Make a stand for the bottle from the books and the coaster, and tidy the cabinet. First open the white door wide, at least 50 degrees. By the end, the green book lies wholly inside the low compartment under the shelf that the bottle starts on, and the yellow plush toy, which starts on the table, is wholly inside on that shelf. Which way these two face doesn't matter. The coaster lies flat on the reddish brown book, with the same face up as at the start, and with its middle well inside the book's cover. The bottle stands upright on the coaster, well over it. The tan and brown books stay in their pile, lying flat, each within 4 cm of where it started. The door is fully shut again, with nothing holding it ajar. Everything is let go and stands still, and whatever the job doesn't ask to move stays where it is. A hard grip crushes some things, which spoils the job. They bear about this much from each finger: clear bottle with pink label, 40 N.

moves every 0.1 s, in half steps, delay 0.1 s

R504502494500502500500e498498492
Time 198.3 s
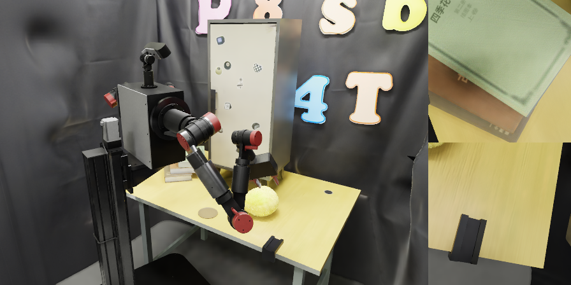C520 R557657541547581535587464466070e520656478 L454656716526594520561499421070e409648690

R515504479500508498500e493494472 L498504496
R526506455498516496500e489486443 L498504496
R539506434496522492500e484474417
R548500418496524490500e477460395 L500504498
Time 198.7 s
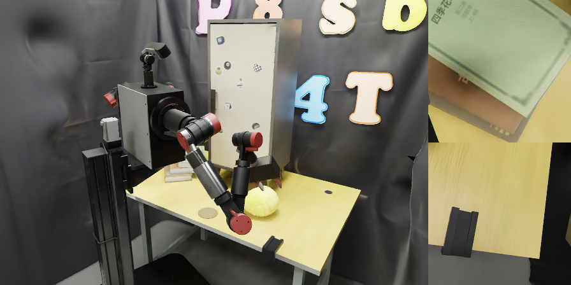C520 R562658533553580529582461458070e517651467 L454655716527594520561499421070e409648690

R552494406497524486500e473440381 L500504498
R554482404495522482500e474418373
R552472410493516480500e484394377
R549458428493508478500e491374387
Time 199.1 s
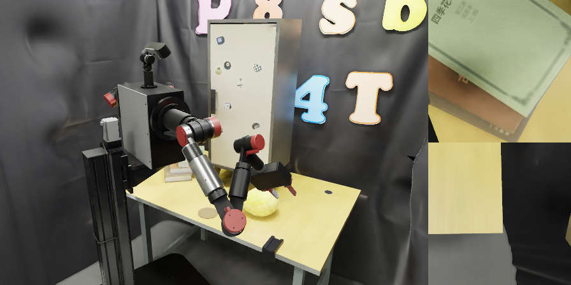C520 R573655514566573518569451446070e514635443 L454655716527594520561499421070e409648690

R542452454493500478500e506356406
R535450488495490480500e521342427
R521456521497478486500e534338454
R502466552498470492500e545340480
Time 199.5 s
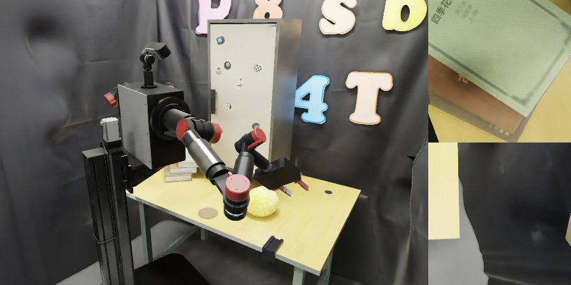C520 R581645511575563521564441451070e517605428 L454656716526594520561500421070e409648690

R480484577500466500500e560352507
R460500592502462506500e569370529
R441516597503460512500e566400543
R428526595505462518500e564418553
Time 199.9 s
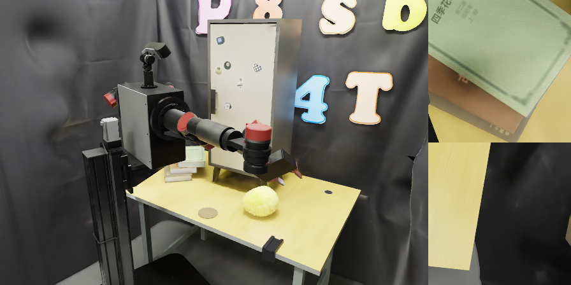C520 R573644530564565542577445468070e529577431 L454656716526594520561500421070e409648690

R424526583503466520500e561434557
R427526567503472520500e552454552
R442520547503480514500e540472542
R465512526502488508500e525488527
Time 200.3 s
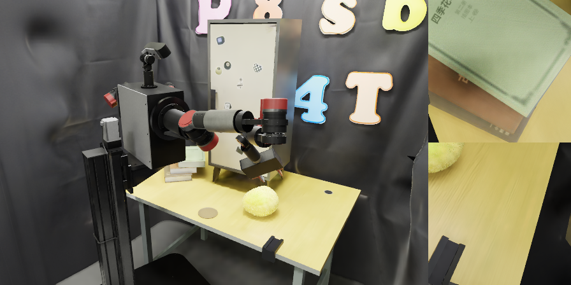C520 R558650543544571554589457483070e539566440 L454656716526594520561500421070e409648690

R487504511e510498510
R498500504
hold
hold
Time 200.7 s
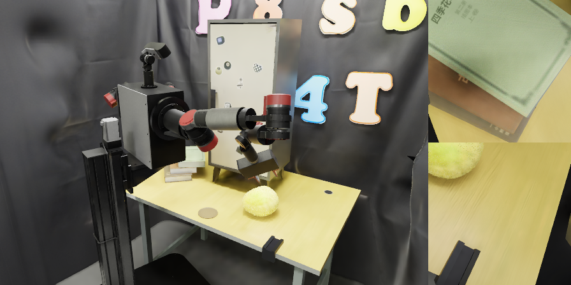C520 R556650545542572555590459485070e541565442 L454656716526594520561500421070e409648690

R502498502
R502498502
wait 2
R506498502e506498506
R518496511498498494500e517490521
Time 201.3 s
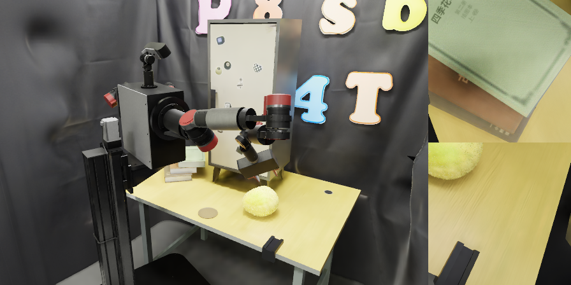C520 R556650545542572556590459486070e543564444 L454656716526594520561500421070e409648690

R531490527495492486500e534486542
R540488548495488480500e547482562
R541486572497484478500e558484585
R529484601499478476500e565492605
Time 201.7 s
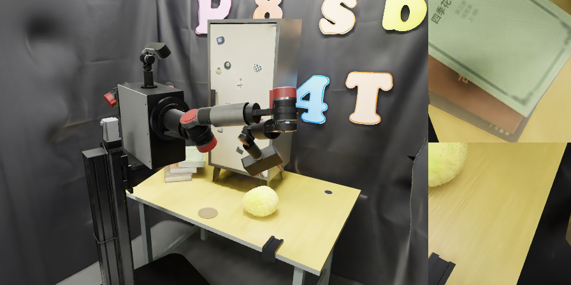C520 R563648553546568557585449492070e549562453 L454656716526594520561500421070e409648690

R512482635507474476500e568506625
R484482667515470479500e565526643
R447482692521466485500e557550657
R408478706528466493500e542574664
